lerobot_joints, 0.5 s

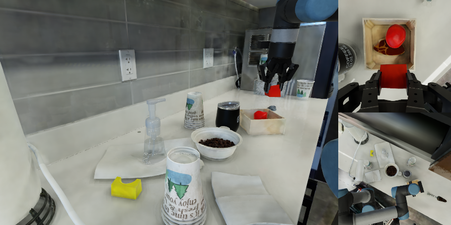R joints -221 -101 118 -112 -90 -5, 400 -173 178, 7 -5 -100, -59 -81 0, 32. Camera 96 532 317, 76 -57 -32, -61 -79 -3
{"j1.pos": -221.4, "j2.pos": -101.2, "j3.pos": 118.4, "j4.pos": -112.4, "j5.pos": -89.7, "j6.pos": -5.1, "grip.pos": 38}

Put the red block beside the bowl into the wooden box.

{"j1.pos": -221.4, "j2.pos": -95.4, "j3.pos": 123.7, "j4.pos": -123.4, "j5.pos": -89.7, "j6.pos": -5.2, "grip.pos": 0}
